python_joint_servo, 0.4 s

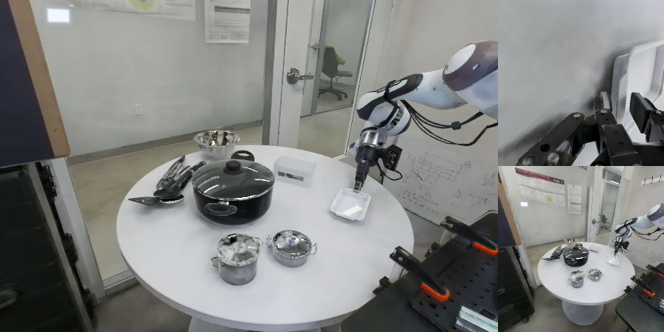R joints -48 88 29 -44 -6 83 -57, 511 -223 21, -36 71 -60, -26 55 80, 22. Camera 37 552 518, 74 -51 -45, -56 -83 3
arm.servo_j([-0.839, 1.541, 0.507, -0.774, -0.098, 1.452, -0.995])
arm.gripper.move(0.022)

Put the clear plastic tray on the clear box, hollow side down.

arm.servo_j([-0.869, 1.487, 0.509, -0.881, -0.096, 1.500, -0.986])
arm.gripper.move(0.020)
